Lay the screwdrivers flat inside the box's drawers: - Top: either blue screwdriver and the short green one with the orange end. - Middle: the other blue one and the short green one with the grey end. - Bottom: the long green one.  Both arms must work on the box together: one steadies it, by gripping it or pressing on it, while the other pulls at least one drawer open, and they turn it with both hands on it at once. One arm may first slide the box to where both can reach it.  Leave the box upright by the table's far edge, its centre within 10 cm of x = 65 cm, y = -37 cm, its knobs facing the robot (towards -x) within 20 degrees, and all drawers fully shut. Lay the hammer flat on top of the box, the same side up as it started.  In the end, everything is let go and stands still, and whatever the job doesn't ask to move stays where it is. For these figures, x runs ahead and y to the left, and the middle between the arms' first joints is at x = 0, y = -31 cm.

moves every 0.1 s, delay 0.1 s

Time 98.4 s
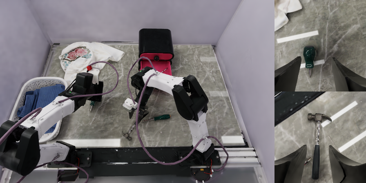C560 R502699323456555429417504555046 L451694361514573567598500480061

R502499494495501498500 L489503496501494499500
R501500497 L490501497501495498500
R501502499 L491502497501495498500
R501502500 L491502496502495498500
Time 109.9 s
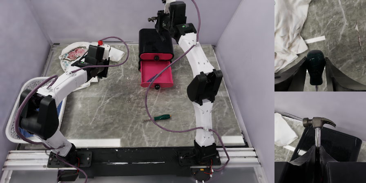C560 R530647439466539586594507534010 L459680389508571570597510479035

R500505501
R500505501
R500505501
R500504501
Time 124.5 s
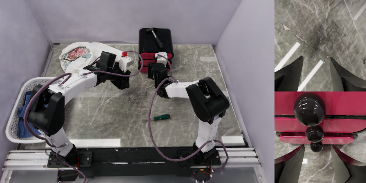C560 R532696402501532595600497500055 L492687373563569536563482424053

R500511485506499502500 L499503499
R501509491506499502500 L499503499
R500507494505499501500 L499503499
R501510492504498500500 L499503500
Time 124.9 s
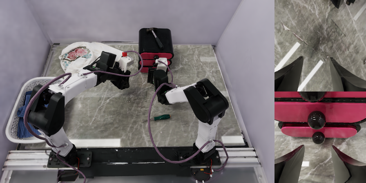C560 R532699399500528596600499501055 L492687373563569536563482424053

R500510492503498500500 L499503500
R500510492503498499500 L499502499
R499511491502497499500 L499503500
R499511491502497499500 L499503499
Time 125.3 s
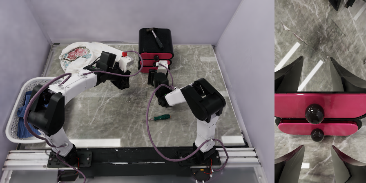C560 R532701398499526596600499501055 L492687373563569536563482424053

R499510490502497499500 L499502499
R499510491502497499500 L499502500
R498508491501497499500 L499502499
R498505492501497499500 L499502499
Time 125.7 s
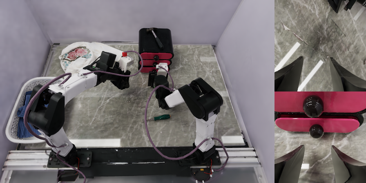C560 R533704397499525597600499501055 L492687374562569536563482424053

R498502493 L499502499
R498502493 L499502499
R499504493 L500502499
R499504492 L500502499
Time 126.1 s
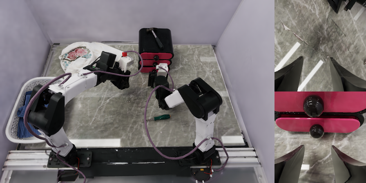C560 R532704397498524597600499502055 L492687374562569536563482425053

R499503493 L500502499
R498501496
R498499499
R499498500
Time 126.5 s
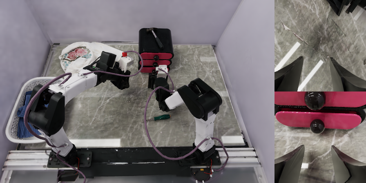C560 R532705396497525597600498504055 L492687374562570536563482425053

hold
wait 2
R499501510
R498502520
R497503529500499500500
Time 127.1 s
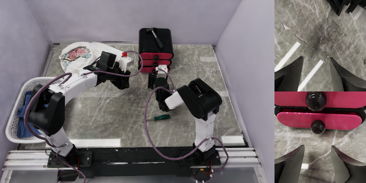C560 R532705396496525597600498504055 L492687374562570536563482425053

R497502536
R501502533
R503502528
R503503518
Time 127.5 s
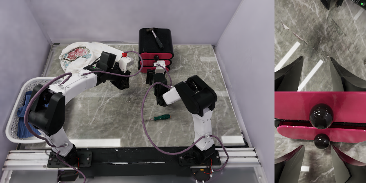C560 R530705404495523597600499506055 L491687373562570536563482425053

R503503511
R503503507498500499494
R503503507498500499494
R504502508498501499490
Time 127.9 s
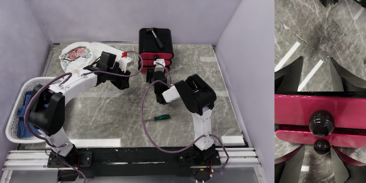C560 R529706406494523597600499507052 L491687373562570536563482425053

R504502508498501499494
R504501507499501500460
R503502504499501500460
R500502501499500500466
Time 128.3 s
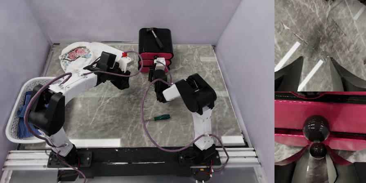C560 R531706408495524597600498506032 L491687373562570536563482425053

R500502501499500500470
R500502486499500500470
R500501472500500500470
R501501458
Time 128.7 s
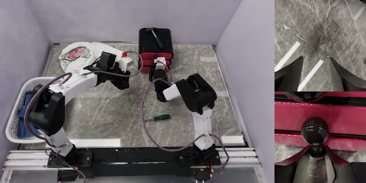C560 R531706408495524597600498506031 L491687373562570536563482425053

R501501449
R501501448
R501500449
R502500448
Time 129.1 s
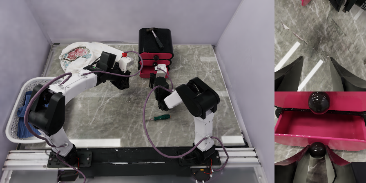C560 R531706394495523597600498506031 L491687373562570536563482425053

R502500448
R502499448
R502499449498501500490
R502499456
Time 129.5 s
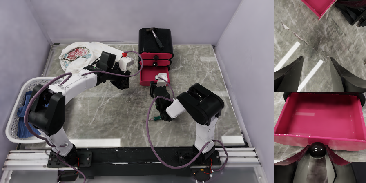C560 R531705380495524597600498506031 L491687373562570536563482425053

R502499462
R502499475
R502499483
R502499489
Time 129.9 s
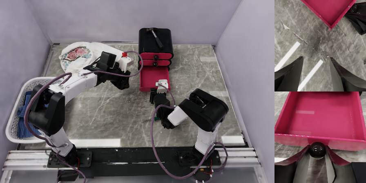C560 R530705373495525597600498506031 L491687373562570536563482425053

R503499490
R502499490500500500526
R502499490500500500526
R502499491500500500524
R503495498
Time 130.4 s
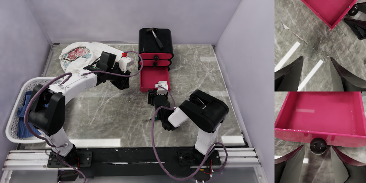C560 R530707370493527596600496508055 L491687373562570536563482425053

R503494503502502502500
R503496503501502502500
R502499502
R503489494
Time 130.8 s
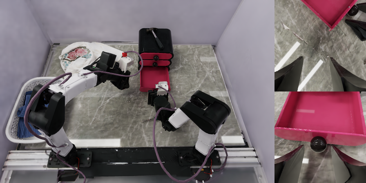C560 R530705370494525597600497507055 L491687373562570536563482425053

R503479485
R511472481498503500500 L513502495500503500500
R517472480496505500500 L526503489501507500500
R528484483492508497500 L536504484501509499500
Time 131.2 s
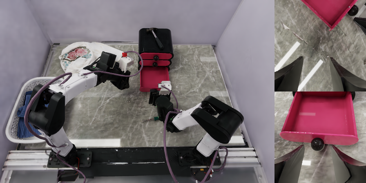C560 R532696367495522597600501505055 L492688373562570535563482424053

R537497485487510495500 L542503481502511498500
R544508489484512493500 L542499483504511497500
R548511493483513493500 L540497486505510496500
R546510497483514494500 L541496486505510495500
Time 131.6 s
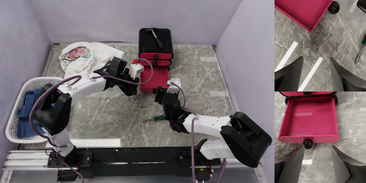C560 R542689364504527596600503495055 L503691365565571526554481418053

R543505500484514496500 L541496484505510495500
R540501503485514498500 L541496483505510495500
R540501504486513500500 L541495482504510494500
R538503503485513501500 L540494481504510494500
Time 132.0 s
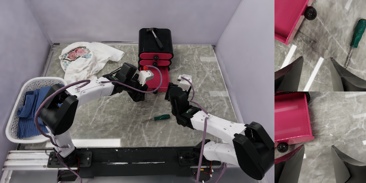C560 R557688364522538590597499477055 L514694357568570519544481412053

R537504504485512502500 L540494480504510494500
R535503504485512504500 L540493478504510494500
R535503504486512505500 L541491477505510493500
R521505502489507504500 L531489487504507493500
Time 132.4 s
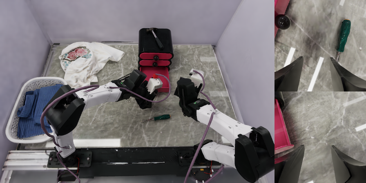C560 R571687366536548580592498460055 L524696347571570511534481408053

R518508502489506504500 L529488489504506493500
R516509502489506504500 L526488491504505493500
R518506504490507505500 L527488490504505493500
R513503504493505504500 L523488494504504494500
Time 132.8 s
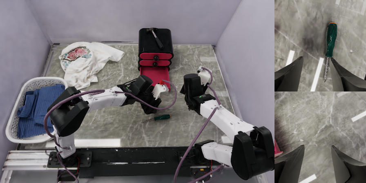C560 R580688366542555572587497451055 L530697341572569507528481406053

R508504503494503504500 L522488493504504494500
R507504503494502504500 L519487497504503494500
R507503504494503504500 L519487497504503494500
R508502505495503504500 L517487499503503494500
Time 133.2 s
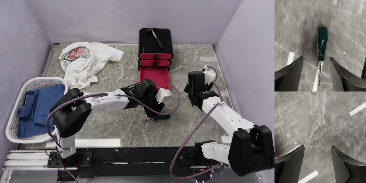C560 R584689366545559567584497446055 L534698337573568504523481405053

R505502504495502503500 L517488498503503494500
R505503504495501503500 L517488498503503494500
R505503504495502503500 L518487498503503494500
R505502505496502503500 L518486497503503494500
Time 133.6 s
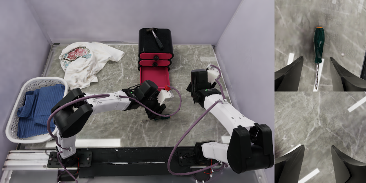C560 R587689366547561563582497442055 L535699335573568503521481404053

R502502505497501503500 L516486500503502494500
R499502504497499503500 L514485502503502494500
R498501504498498502500 L513484505503501494500
R497501505498498502500 L512485506503501494500
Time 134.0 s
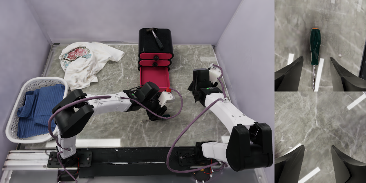C560 R589689366548563561580497440055 L536699333573568501520481404053

R497501505 L512485506503501494500
R497500505 L512485505503501494500
R498500504 L512486505503501494500
R499500503 L509489503502501496500
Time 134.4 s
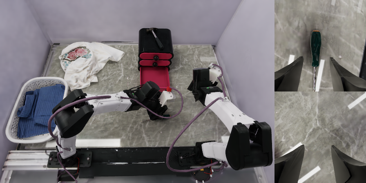C560 R588689367547564561581498441055 L538697334575566502519482404053

R500501501 L505493501
L502498499
L500501497
L499502497
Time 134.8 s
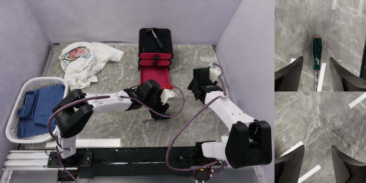C560 R588689367546565561581498441055 L539695335577564504518483403053

L499502498
L499502499
L498502499
L498502499
L498502499
L498502500
L499502499
L503511499
L508520498
L512529497
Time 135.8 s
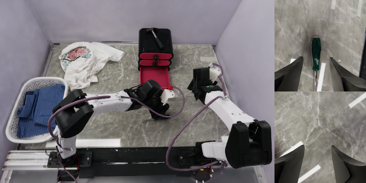C560 R588689367546565561581498442055 L540696335577564502518482403053

L514532498500501500500
L511524500
L507516503
L505509504502499498500
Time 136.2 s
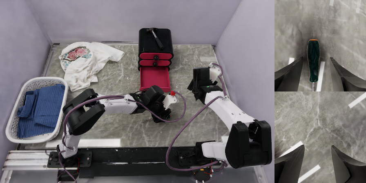C560 R588689367546565561581498442055 L543706333576565500516481403053

L504508503502498498500
L502512502
L501515501
L499513501
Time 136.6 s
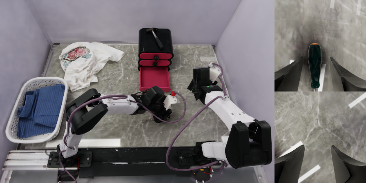C560 R588689367546565561581498442055 L545708334577563500515482403053

L498509501
L498505501501498500493
L497504501501498500493
L497505501500498501486
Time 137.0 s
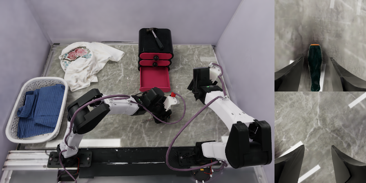C560 R588689367546565561581498442055 L545709334577563500515482403049

L497505501500498501491
L498504501500498501460
L498505501500499501461
L498504501500499501472
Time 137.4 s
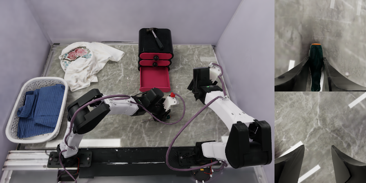C560 R588689367546565561581498442055 L545710333577563501516482403028

L498504501500499501472
L493491501500499501472
L488478500
L484466503501499501490
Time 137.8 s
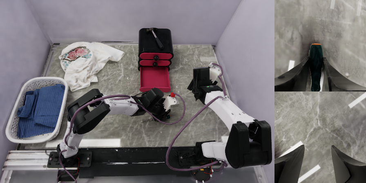C560 R588689367546565561581498442055 L545710334577563501516482403028

L481454504502499501490
L484448516507497501490
L486448528510494501490
L488454539513492502490
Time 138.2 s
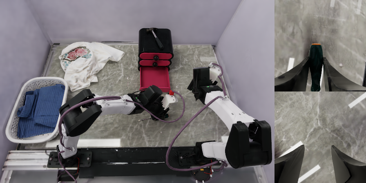C560 R588689367546565561581498442055 L541701334576565504519483403028

L490457545515491503490
L491458547516490503490
L492457549517490503490
L493458550517490503490
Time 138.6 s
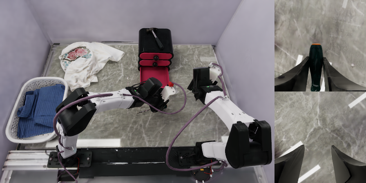C560 R588689367546565561581498442055 L539695344573567516527493404028

L494462552517490504490
L495470553516490505490
L496479554514490506490
L497490553513490508490
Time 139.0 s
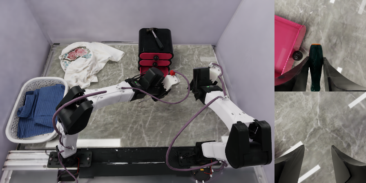C560 R588689367546565561581498442055 L540685358570564533536507407028

L497494553512490508490
L499493553512490508490
L500490553512491507490
L500490554512491507490
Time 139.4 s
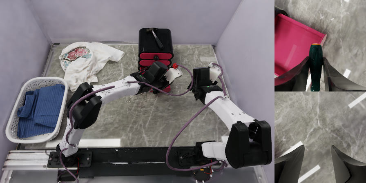C560 R588689367546565561581498442055 L543686373562564546545520413028

L498491553511491507490
L495492538508493506490
L493495535508493506490
L492495532507494506490
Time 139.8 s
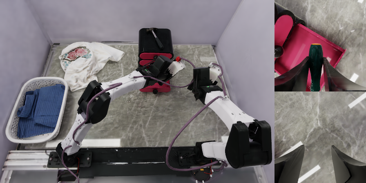C560 R588689367546565561581498442055 L544687385555563554550528418028

L496492534508494505490
L494492528506495504490
L491493524506496504490
L491493521505496504490
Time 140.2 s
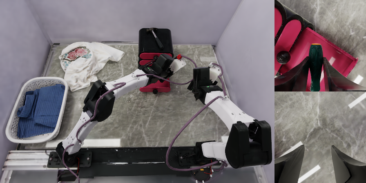C560 R588689367546565561581498442055 L545689391552562559552532421028

L493491521506497503490
L494491521505497503490
L492492520505497503490
L492491520505496503490
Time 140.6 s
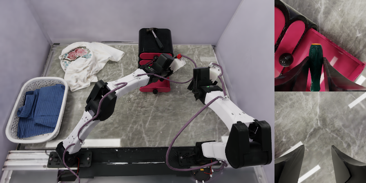C560 R588689367546565561581498442055 L545690395549562562553535423028

L492490519505496503490
L492490518505497502490
L493490515504498502490
L492489512503498502490
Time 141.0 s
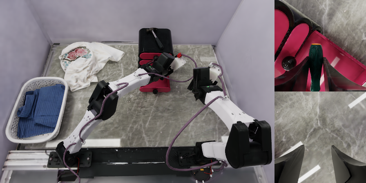C560 R588689367546565561581498442055 L545691397547561564554537424028

L493488511503498501490
L493488510503498501490
L493488509503499501490
L493488509503499501490
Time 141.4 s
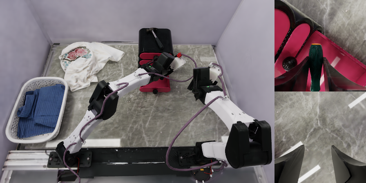C560 R588689367546565561581498442055 L545691398547561564554538425028

L494489509503499501490
L495491506
L498495503
hold
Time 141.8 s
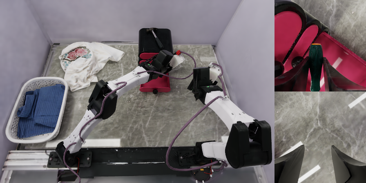C560 R588689367546565561581498442055 L543688401545560566555540426028

L501500498
L501499498
L502499499
L501499499
L501499499
L502499499
L501499499
L501499499
hold
L502513499
L502527499
L502540498
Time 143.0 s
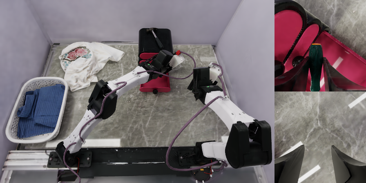C560 R588689367546565561581498442055 L543690401545560566554540426028

L502548498
L503536501
L505525503502500497490
L504519503502499497490
